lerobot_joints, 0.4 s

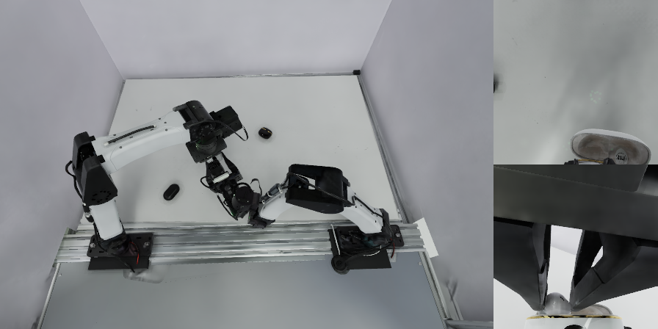R joints 80 135 66 82 54 -24, 227 86 157, 90 42 13, 39 -89 23, 54. L joints -58 109 101 -78 -19 -87, 243 109 183, 32 11 -94, 47 -88 6, 17. Camera -197 -12 876, 49 0 -87, -3 -100 -2
{"right_j1.pos": 79.7, "right_j2.pos": 134.8, "right_j3.pos": 66.0, "right_j4.pos": 82.0, "right_j5.pos": 54.0, "right_j6.pos": -24.3, "right_grip.pos": 58, "left_j1.pos": -58.3, "left_j2.pos": 108.5, "left_j3.pos": 101.0, "left_j4.pos": -77.8, "left_j5.pos": -18.6, "left_j6.pos": -87.1, "left_grip.pos": 18}

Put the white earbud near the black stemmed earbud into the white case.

{"right_j1.pos": 79.7, "right_j2.pos": 134.8, "right_j3.pos": 66.0, "right_j4.pos": 82.0, "right_j5.pos": 54.0, "right_j6.pos": -24.3, "right_grip.pos": 46, "left_j1.pos": -58.2, "left_j2.pos": 109.2, "left_j3.pos": 101.7, "left_j4.pos": -78.6, "left_j5.pos": -17.9, "left_j6.pos": -86.9, "left_grip.pos": 10}
